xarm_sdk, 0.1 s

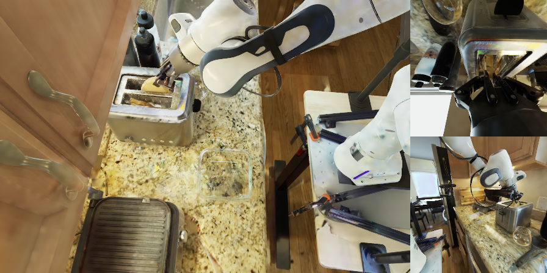R 674 -83 220, 64 0 -77, 0 100 0, 13. Camera 494 400 828, 4 -46 -89, -100 -9 0
arm.set_servo_cartesian([674.0, -82.8, 219.8, 180.0, 39.5, -179.9])
arm.set_gripper_position(131)

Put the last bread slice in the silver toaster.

arm.set_servo_cartesian([682.1, -87.6, 208.8, 179.9, 40.1, -180.5])
arm.set_gripper_position(132)
